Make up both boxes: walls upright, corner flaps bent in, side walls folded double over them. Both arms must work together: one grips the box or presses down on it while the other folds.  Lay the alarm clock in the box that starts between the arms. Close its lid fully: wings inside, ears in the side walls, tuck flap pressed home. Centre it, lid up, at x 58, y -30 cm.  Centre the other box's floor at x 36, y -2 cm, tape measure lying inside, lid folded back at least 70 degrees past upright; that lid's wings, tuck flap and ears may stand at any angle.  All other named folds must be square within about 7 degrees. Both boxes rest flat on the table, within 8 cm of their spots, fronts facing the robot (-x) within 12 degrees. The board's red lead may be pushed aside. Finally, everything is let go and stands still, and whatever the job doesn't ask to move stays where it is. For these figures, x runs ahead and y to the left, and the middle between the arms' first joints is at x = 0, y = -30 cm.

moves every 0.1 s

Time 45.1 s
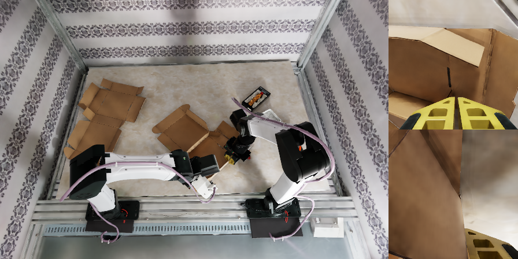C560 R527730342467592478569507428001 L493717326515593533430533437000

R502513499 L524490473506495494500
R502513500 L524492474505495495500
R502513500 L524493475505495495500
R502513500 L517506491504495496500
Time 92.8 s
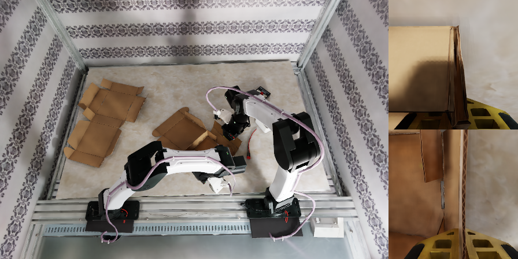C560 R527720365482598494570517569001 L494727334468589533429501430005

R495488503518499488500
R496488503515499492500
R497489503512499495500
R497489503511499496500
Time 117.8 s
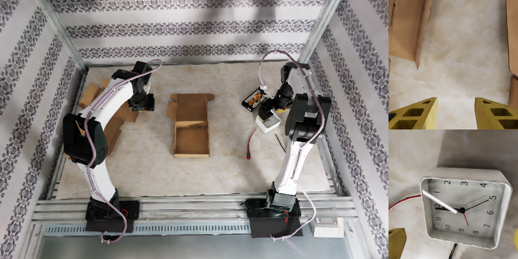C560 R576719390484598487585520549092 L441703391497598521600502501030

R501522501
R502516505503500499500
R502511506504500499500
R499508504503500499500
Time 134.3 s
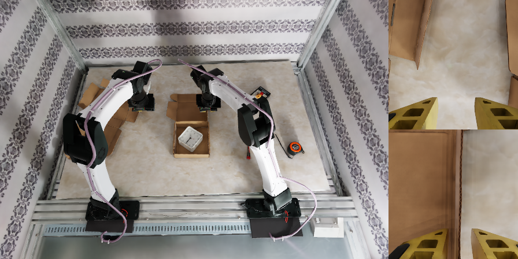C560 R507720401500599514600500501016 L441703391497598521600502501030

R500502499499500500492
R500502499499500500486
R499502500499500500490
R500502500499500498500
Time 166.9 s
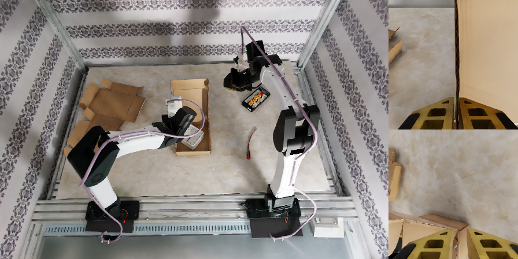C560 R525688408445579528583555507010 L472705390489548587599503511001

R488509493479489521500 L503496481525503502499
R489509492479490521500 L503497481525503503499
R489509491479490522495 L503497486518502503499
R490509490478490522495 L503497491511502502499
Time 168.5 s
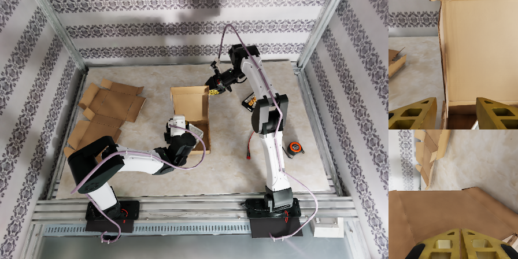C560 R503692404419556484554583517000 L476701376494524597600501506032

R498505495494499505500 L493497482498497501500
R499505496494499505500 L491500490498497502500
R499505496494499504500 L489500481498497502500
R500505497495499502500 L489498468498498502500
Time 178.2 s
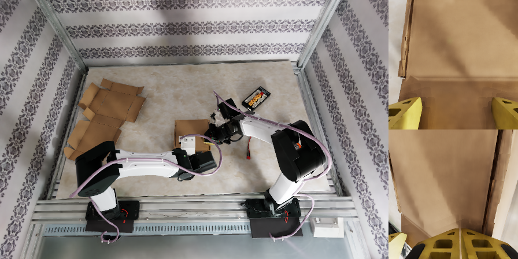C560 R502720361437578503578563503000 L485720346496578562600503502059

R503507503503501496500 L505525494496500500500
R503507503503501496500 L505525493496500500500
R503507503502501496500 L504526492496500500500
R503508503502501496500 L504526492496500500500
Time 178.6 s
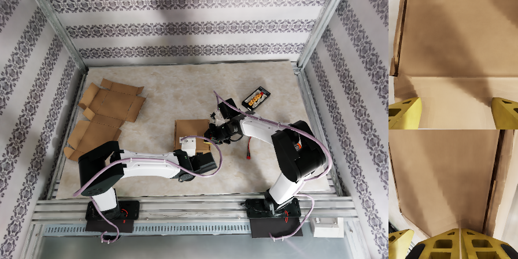C560 R502720362437577503578563504000 L485723346497578562600502502059

R503508503502501496500 L503526491496500500500
R503508503502501496500 L502526491496500501500
R503508502502501496500 L502525491496500501500
R503508502502501496500 L502522492496500501500
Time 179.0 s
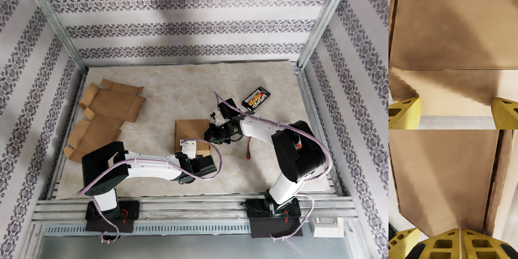C560 R502720362437578504578563504000 L485726345497578562600503502059

R503508502501501496500 L502517494496500500500
R503508501501501496500 L502515494496499500500
R503508501501501496500 L502515494496499500500
R503508501501501496500 L502515494496499500500
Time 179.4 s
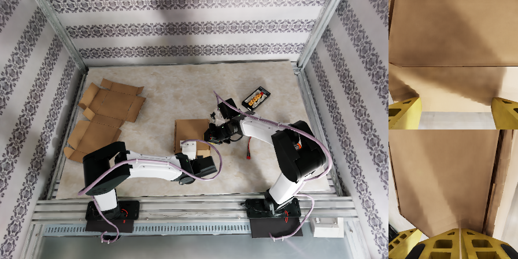C560 R502720362437578504578563504000 L485728345497578562600503502059

R503508501501501496500 L502513495496500500500
R503508500500501496500 L502509496
R503508499500501496500 L501504497
R503507499500501496500 L500502498
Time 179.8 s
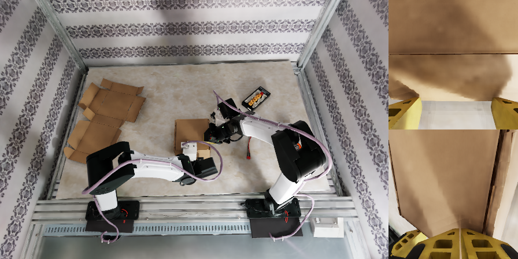C560 R502720362437578505578563504000 L486730344497580560600503502059

R503508499500501496500 L500500499
R503508499500501496500
R503507499500501496500
R503508499500501496500
R499497507500501496500
R495486515500501496500
R489486528500501497500
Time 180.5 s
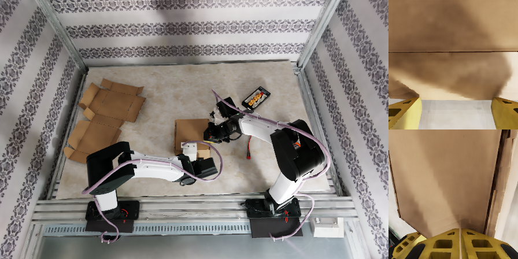C560 R502720364440580505580560504000 L486730343497581559600502502059

R483487539
R483488536500501500500
R483488536
R482488537500501501500
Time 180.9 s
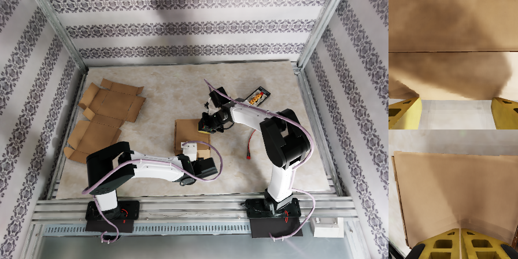C560 R496720376442581506581558503000 L486730343497581559600502502059

R483488536
R482488537500502502500
R482489538
R483489536
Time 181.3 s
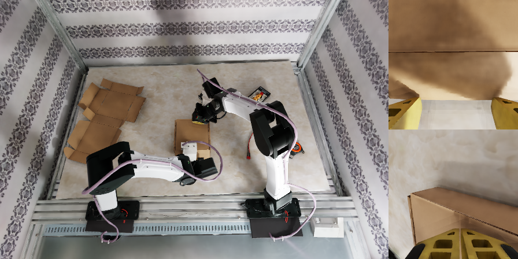C560 R490720388442581507581558503000 L486730343497581559600502502059

R483493536
R483496535499502501500
R488497528
R493509519
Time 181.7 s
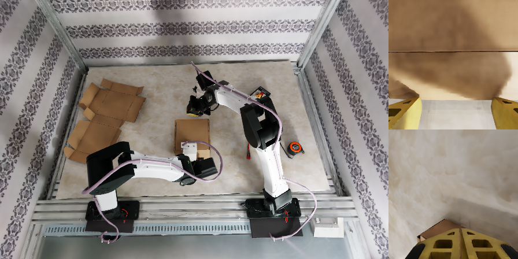C560 R485723398442581508581558502000 L486730343497581559600502502059

R496519511
R497517510
R496507507501501503500
R497498500501501503500
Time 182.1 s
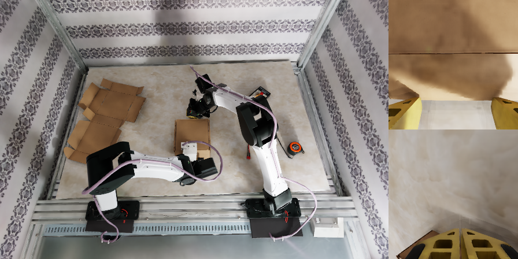C560 R485729399443582507582557501000 L486730343497581559600502502059

R498495495501500503500
R499493492500500503500
R500489492 L502501506
R499485493 L504502510
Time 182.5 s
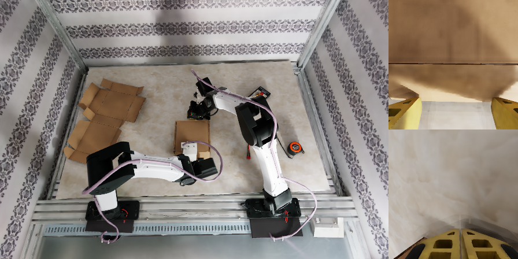C560 R485732398443582508582557500000 L486730343497581559600503502059

R498481495500500503500 L504504514
R498481495 L505506517
R498481495 L505504520
R497481496 L506502521
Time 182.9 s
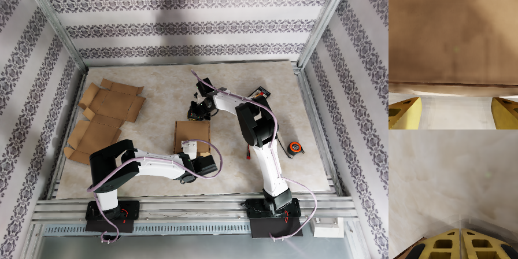C560 R486732398443582508582557499000 L485733347495580559600505502059

R497481497501499503500 L508499520
R496483498501499503500 L509498518
R496487496 L509497515
R497494493 L509497513501499497500
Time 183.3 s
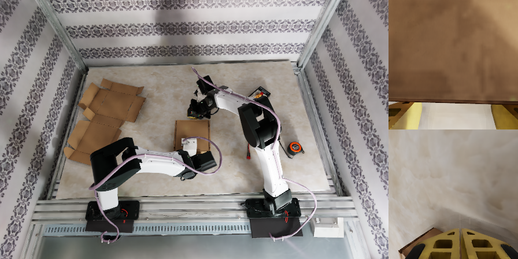C560 R486728398442581510581558501000 L485733349495581559600506501059

R497499492 L509497511501499497500
R497502493 L509497510501499497500
R497504494 L509497510501499497500
R497504494 L508497510501499497500
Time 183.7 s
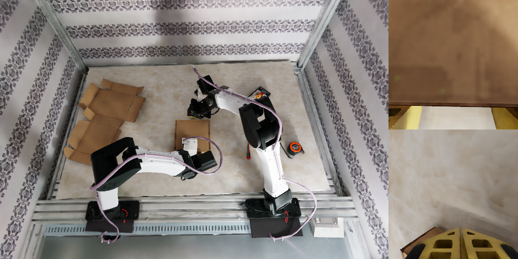C560 R486727398441580511581559501000 L486733349495581559600505501059

R497504498497499501500 L507497510501499497500
R497504504497499501500 L505497508501499497500
R497504509497499501500 L504496504502499498500
R497505513497499500500 L504496500502499498500
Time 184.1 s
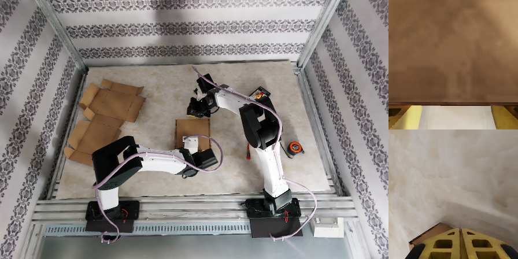C560 R485724398441580510581559501000 L487733351496581558600504502059

R500495511497499500500 L503497494
R503486509 L500498489
R513482504 L500498490
R521478502 L499498491
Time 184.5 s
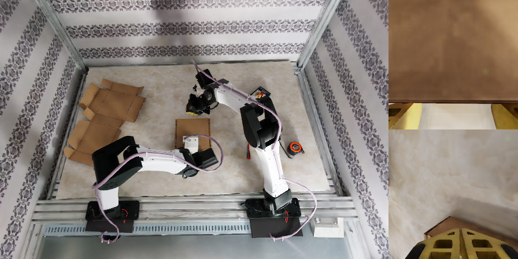C560 R485720398442581507581558499000 L487733351496581559600503502059

R532477501 L499499491
R535474503503499502500 L499499491
R533478501503499502500 L499499491
R521489501502498501500 L498499492
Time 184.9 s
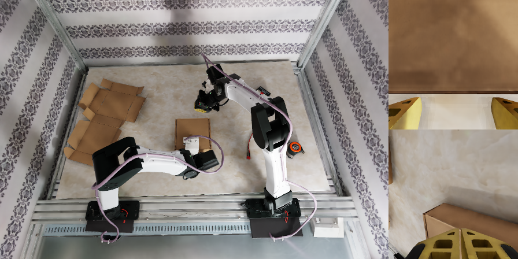C560 R495713397442581508581559498000 L488732350497580560600502502059

R517496500502497501500 L496500495
R515497500502497501500 L495500497
R517495501 L495500498
R516491504503499502500 L495500498
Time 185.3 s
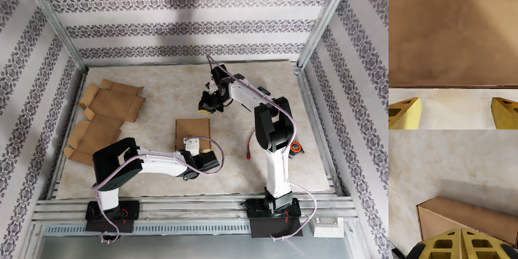C560 R499713395442581506581558498000 L488732350497580560600501503059

R514491505503499502500 L495500498
R513493504503499502500 L496500498
R513494503502499501500 L497499499
R513495503 L498498499
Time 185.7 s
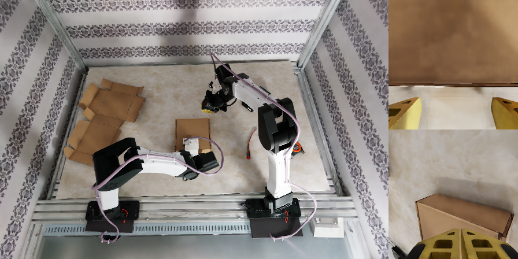C560 R502711395442581506581558498000 L488733349497580560600502503059

R511494504503498502500 L499498499
R508495505503498502500 L499498499
R506496505503499502500
R504497506502499502500
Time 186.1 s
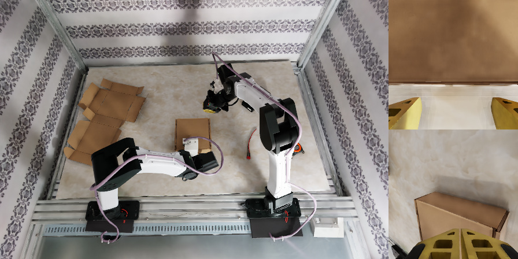C560 R503711394442581506581558498000 L487732349497580560600502502059

R504497506502499501500
R504497506503499502500
R503497506
R501497506
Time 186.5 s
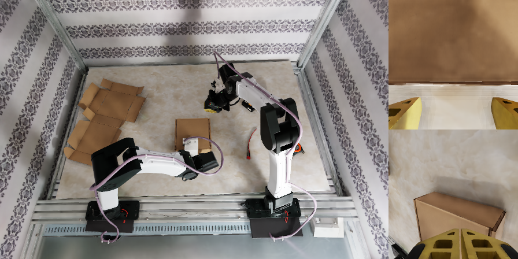C560 R504711395441581506581559499000 L487732349497580560600502502059

R500497504
R498498504
R499498504
R499498504
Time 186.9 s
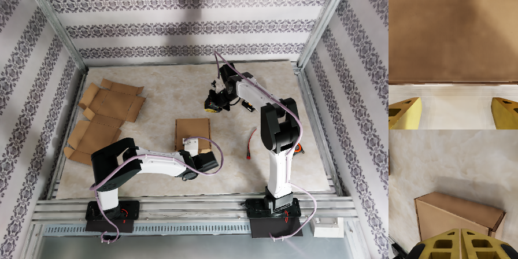C560 R504710395441580506580559500000 L487732349497580560600502502059

R499498503
R499498503
R500499502
hold
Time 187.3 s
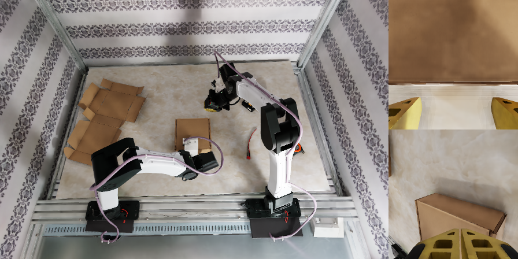C560 R504710396440580507580560501000 L487732349497580560600502502059

hold
hold
hold
R514496496 L502500503500500500511
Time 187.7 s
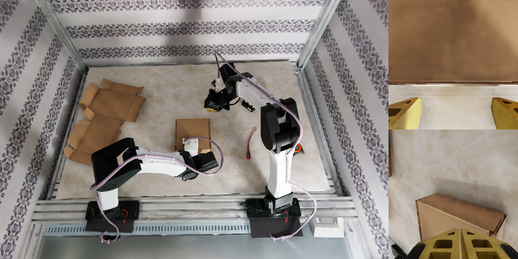C560 R504710396440580508580560501000 L487732349497580560600502502062

R528492493 L503500505500500500511
R530492490 L503500506500500500505
R534494482497499499500 L505501509500500500510
R533498473495498498500 L507501510500500500510
